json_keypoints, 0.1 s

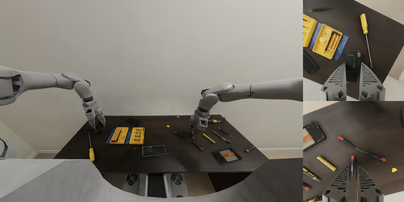R 219 -309 47, 14 -5 -99, 30 96 0, 26. L 250 440 78, 0 0 -100, -42 91 0, 57. Base. Camera -239 23 592, 86 0 -50, 0 -100 0
{"right": {"points": [202.0, -303.5, 165.6, 211.7, -331.1, 47.0, 225.4, -286.9, 46.8]}, "left": {"points": [249.9, 439.5, 198.3, 233.7, 474.6, 78.3, 266.0, 405.0, 78.2]}, "base": [0.0, 0.0, 0.000]}

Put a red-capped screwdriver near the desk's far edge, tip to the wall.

{"right": {"points": [201.2, -302.9, 164.4, 210.8, -330.9, 45.8, 224.7, -286.0, 45.6]}, "left": {"points": [249.6, 439.7, 198.1, 235.4, 470.5, 78.2, 263.9, 409.4, 78.1]}, "base": [-0.1, -0.1, 0.000]}
